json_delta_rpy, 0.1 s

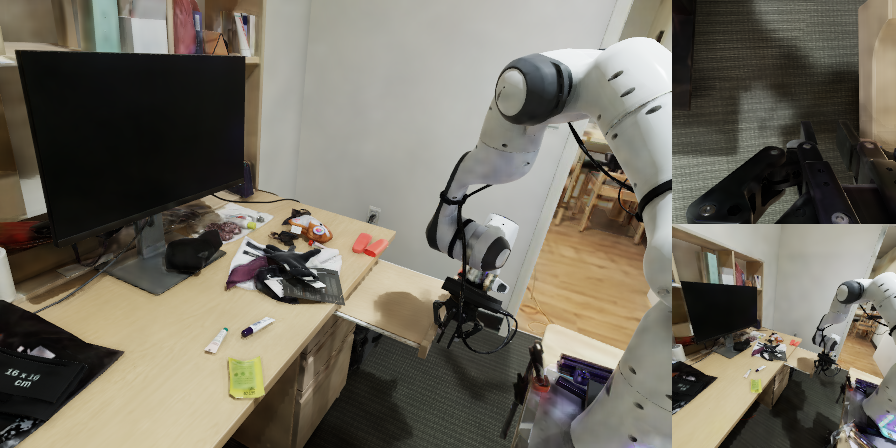R 332 -299 -87, 11 30 -95, 99 6 13, 22. Camera 183 597 597, 45 -79 -42, -83 -54 12

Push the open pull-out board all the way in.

{"arm": {"position": {"x": 14.2, "y": 1.9, "z": -1.1}, "rotation": {"roll": 0.9, "pitch": -3.6, "yaw": -1.3}, "grip": 0.42}}
